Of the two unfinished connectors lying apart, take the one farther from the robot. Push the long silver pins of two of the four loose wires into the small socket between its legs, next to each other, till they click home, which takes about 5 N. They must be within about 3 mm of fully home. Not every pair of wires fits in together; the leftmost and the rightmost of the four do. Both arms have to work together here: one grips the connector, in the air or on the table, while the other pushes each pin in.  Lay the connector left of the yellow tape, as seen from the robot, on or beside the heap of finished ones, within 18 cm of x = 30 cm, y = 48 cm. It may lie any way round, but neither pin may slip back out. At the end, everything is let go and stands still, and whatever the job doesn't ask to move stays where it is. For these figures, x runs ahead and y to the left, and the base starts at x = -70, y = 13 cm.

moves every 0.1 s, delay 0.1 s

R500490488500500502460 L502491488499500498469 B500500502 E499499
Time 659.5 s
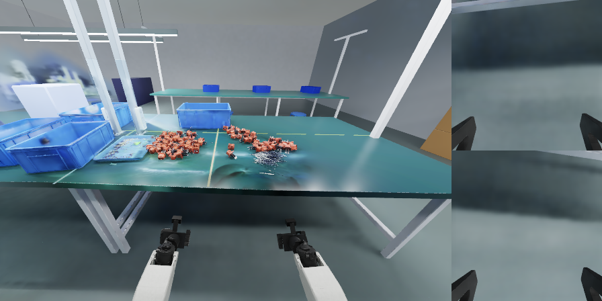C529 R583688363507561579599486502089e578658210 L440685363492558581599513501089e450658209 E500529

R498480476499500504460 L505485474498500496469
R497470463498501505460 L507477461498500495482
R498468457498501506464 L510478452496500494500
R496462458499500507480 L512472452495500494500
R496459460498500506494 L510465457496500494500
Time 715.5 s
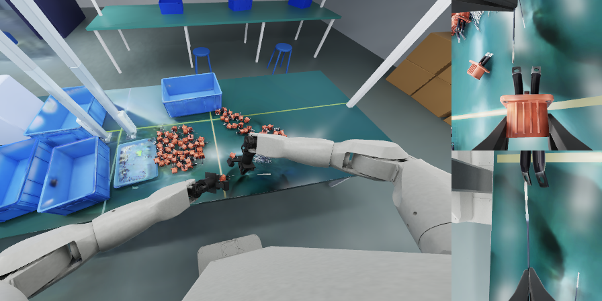C557 R528693333486592462475533591001e620602301 L498691328554567551502560420032e392613235 E488557

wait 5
R500501499
R499503498
R499505497
R498505496
R499502497
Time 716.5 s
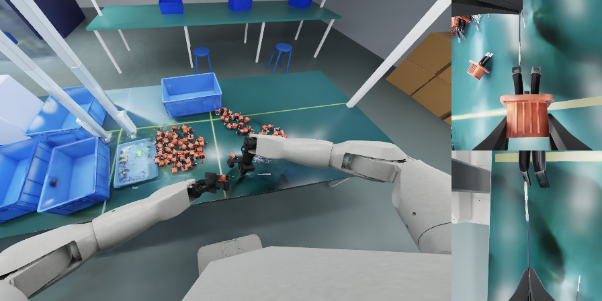C557 R528695333486592463475533591001e620602300 L499691328554567551502560420032e392613235 E488557

hold
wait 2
R497500500
R495502501
R496502501
R494500500
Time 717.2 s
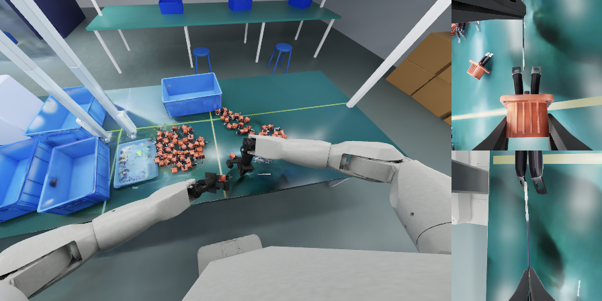C557 R526696333486592463475533591001e619603300 L499691328554567551502560420032e392613235 E488557

R494499500
R495499500
R494498499
R494497499
R496498500
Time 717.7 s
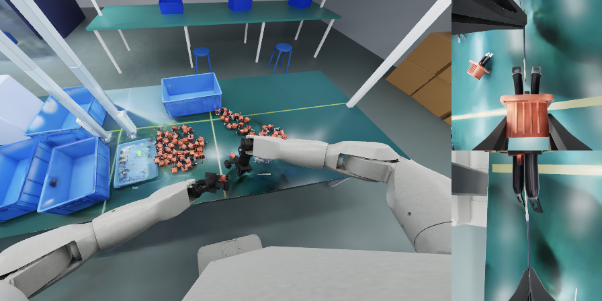C557 R524696333486592463474533591001e617604301 L499691328554567551502560420032e392613235 E488557

R498498500
hold
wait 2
R499498499
R498497499
R496497499
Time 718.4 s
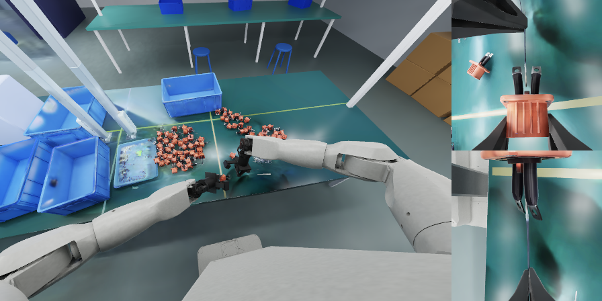C557 R523696332486592463475533591001e616604301 L499691328554567551502560420032e392613235 E488557

R494497499
R492496498
R491495498
R494496499
R494496500
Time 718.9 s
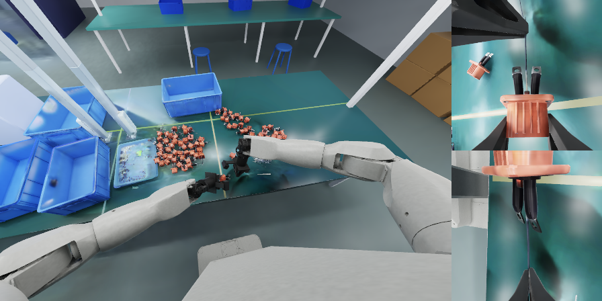C557 R521696332487592463475533591001e614604302 L499691328554567551502560420032e392613235 E488557

R493496499
R493496499
R493496499 L502498500
R494496499 L504498500
R494495498499499501499 L506498500
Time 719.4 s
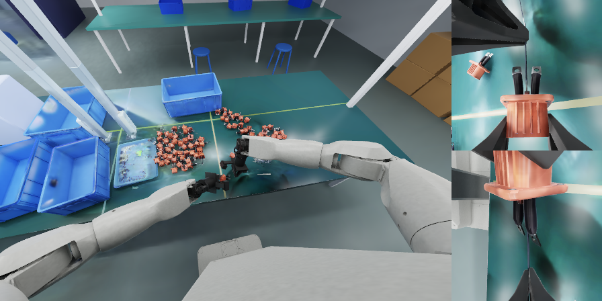C557 R518696331487592463475533591001e613605302 L499691328554567551502560420032e392613235 E488557

R494495498 L507498500501500499490
R493495498 L508498499
R491495497499499502499 L509497499
R489495495499499503499 L510497499
R488494494498499503499 L511497499
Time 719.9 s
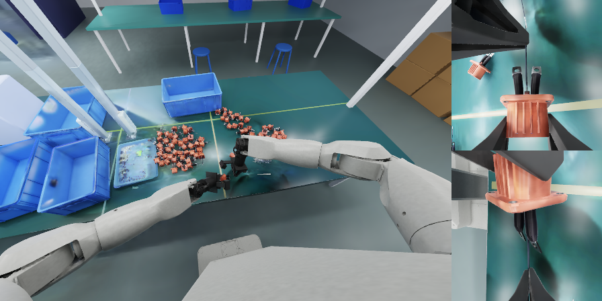C557 R518696332487592463475533591001e613605302 L499692329552567552502560420032e393613236 E488557

R486492494498498503499 L513497498500502498490
R486492493498498503499 L514497498500502498490
R484492491498498504499 L516495497500502498490
R483491489497498505499 L518494496500503497490
R480490488497497506499 L520494496501503497490
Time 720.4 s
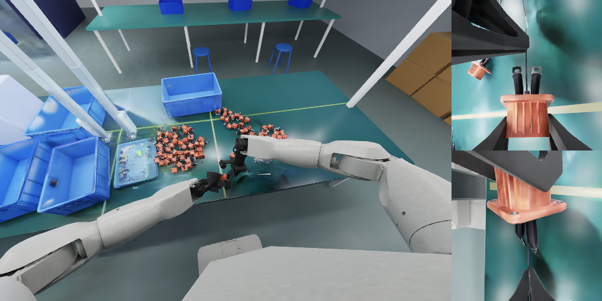C557 R518696333487592463475533591001e612605302 L500692329552568553503560420032e394614237 E488557

R500500500500500500499 L500500500500500500490
R500500500 L500500500
R496498497 L503499499
R496497498 L504498498
R497497498 L503498498
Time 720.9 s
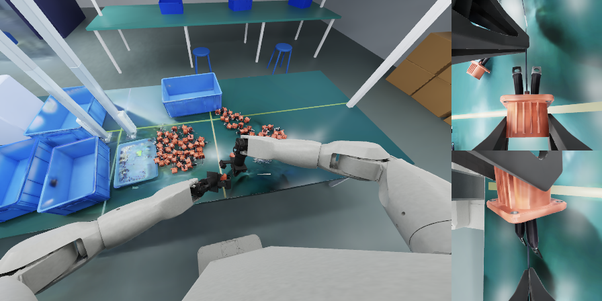C557 R518696333487592464475532591001e612605302 L500692330551568552503560420032e394614237 E488557

R498497498 L501498498
R500498499 L500498498
R501498499 L499497497
R501498499 L499498497
L500498498
L500498498
L500498498
L500498498
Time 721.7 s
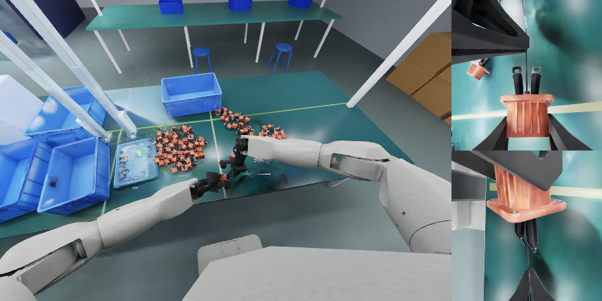C557 R518696332486592463475533591001e612605302 L500692329552568552502560420032e394614237 E488557

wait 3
R501499501500500500517
R501499501500500500517
R501499501500500500513
hold
R510495505500500501500
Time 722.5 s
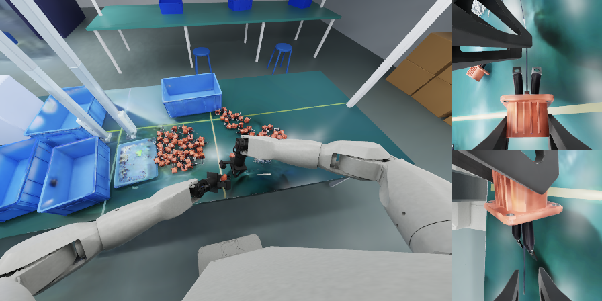C557 R517696332486592463474533591017e614605302 L500692329553567552502560420032e394614236 E488557

R518490509500501502500
R528492511498504508500
R531494513497506513500
R538500513501505508500
R543507511505504500500
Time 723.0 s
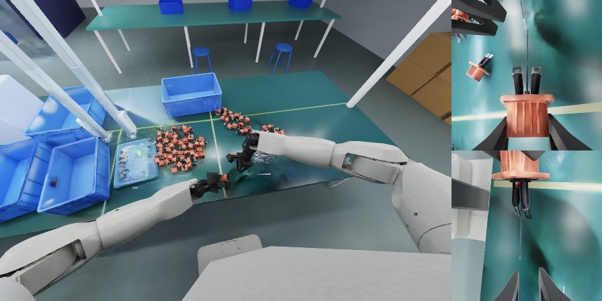C557 R528691338471588463474530592017e623602298 L500692329553567552502560420032e394614236 E488557

R537505513511502494500
R530500515514500491500
R525497516515499490500
R526497518515500489500
R528498517515500489500
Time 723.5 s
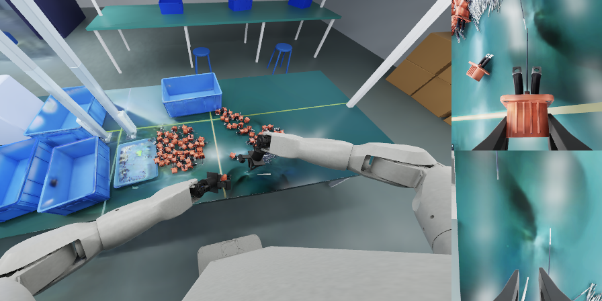C557 R543693345485598485477511597017e632599295 L500692329553567552502560420032e394614236 E488557

R530500516514500489500e511495494
R520511509509500491500e502503495
R508520502504501495500
R501523497501500497500
R500520495500500497500
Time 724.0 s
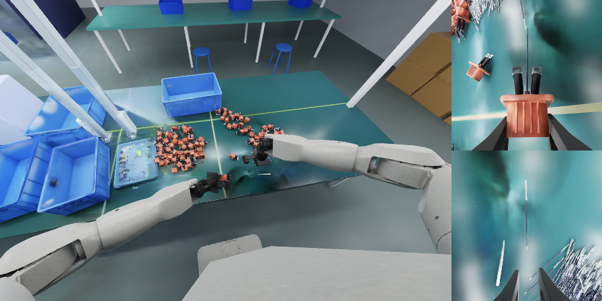C557 R551699350497600500478500598017e634598294 L500692329553567552502560420032e394614236 E488557

R502515499
R502510501
R502509501
R501508500
R500509499
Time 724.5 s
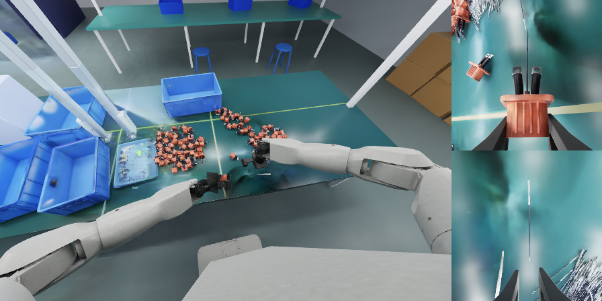C557 R552704351499600500479500598017e631601294 L500692329553567552502560420032e394614236 E488557

R500509498
R501509498
R501505498
R501503499
hold
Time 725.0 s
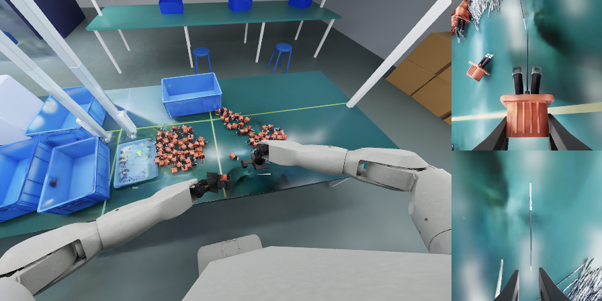C557 R551707350499600500479500598017e630602293 L500692329553567552502560420032e394614236 E488557

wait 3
R502504500500499498500
R502507501
R501507502
R500503502
R501504501
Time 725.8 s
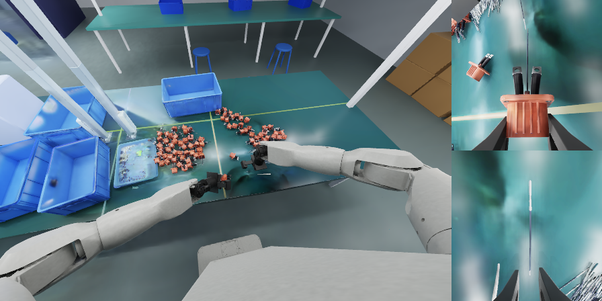C557 R552709351501600500478500597017e628603294 L500692329553567552502560420032e394614236 E488557

R501505500
R500507499
R499505499
R499502499
hold
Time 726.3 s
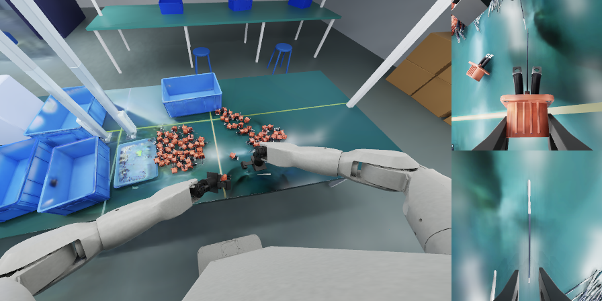C557 R552712351501600500478500597017e627605294 L500692329553567552502560420032e394614236 E488557

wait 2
R500502500501499500500
R500505501
R500504500
R500504499
R500503499
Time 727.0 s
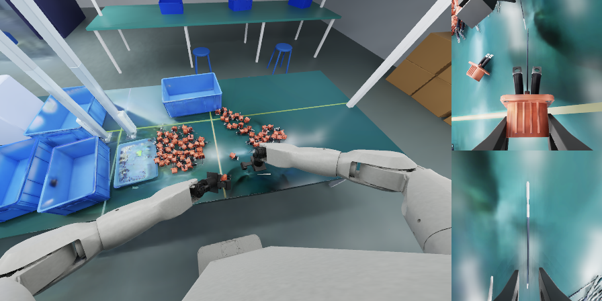C557 R552714351501600501477500597017e627605293 L500692329553567552502560420032e394614236 E488557

R500503500
R500504499
R500504500
R500500500
hold
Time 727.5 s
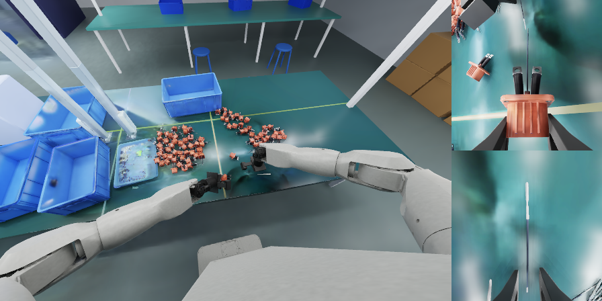C557 R552714351501600500477500597018e626606294 L500692329553567552502560420032e394614236 E488557

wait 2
R500502500
R500503500
R500503500
R500503500
R500503500
R500503500
R500503500
R500503500
R500503500
R500503500
R500503500500500500487
R500502500500500500487
R499502503502500500495
R499502506504499500500
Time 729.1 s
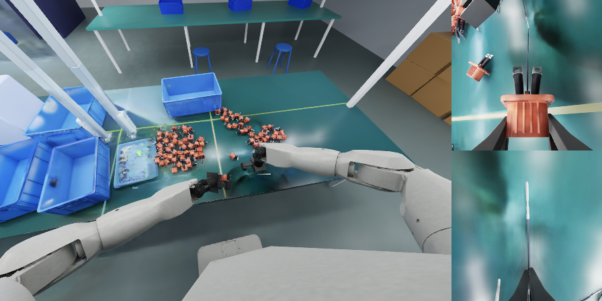C557 R552715350501600496478504597001e626606294 L500692329553567552502560420032e394614236 E488557

R499502505504499500500
R499502506504499500500
R499498506504499500500
R499494505504499500500
R500495504501500508500
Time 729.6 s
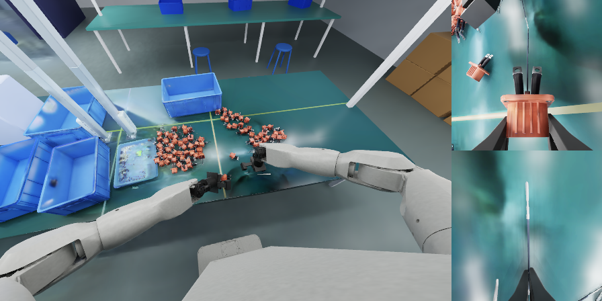C557 R552714351501600500477500597001e627606293 L500692329553567552502560420032e394614236 E488557

R501496501496500516500
R506499500494501519500
R512502500495502518500
R510505499497502510500
R507508497
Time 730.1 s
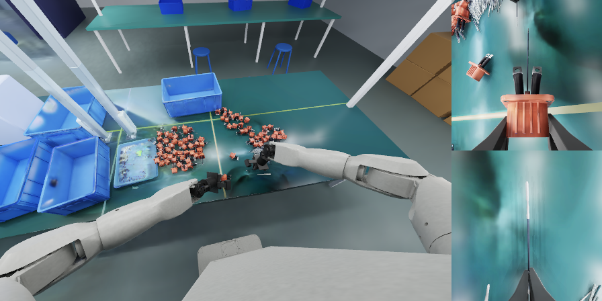C557 R552714352472596494477499597001e631606289 L500692329553567552502560420032e394614236 E488557

R501505499
R500502499502500491500
R500500499504500483500
R499499499505499479500
R499499499504499480500
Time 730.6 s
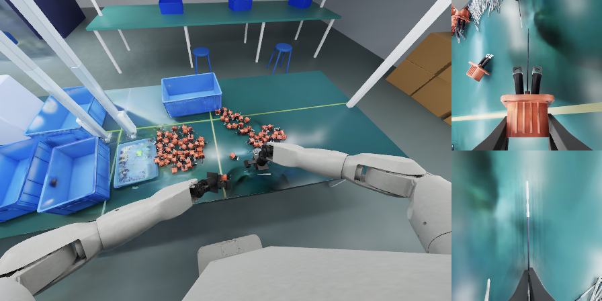C557 R552714352490600498477499597001e630606290 L500692329553567552502560420032e394614236 E488557

R499499499503500489500
R498498500501500497500e496502500
R502499498
R504501497
R502499499
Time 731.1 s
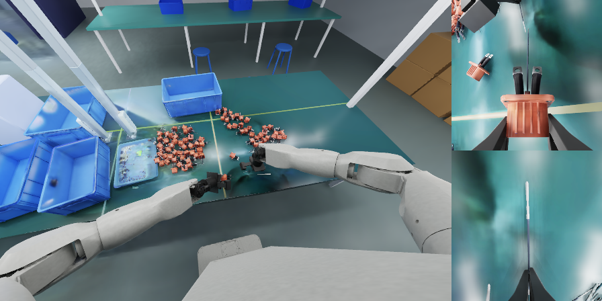C557 R551714351500600501476499597001e626607293 L500692329553567552502560420032e394614236 E488557

R503499500
R503499500
R502499500
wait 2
R500488500499500503496
R500478500498500506500
R498467497497500511500
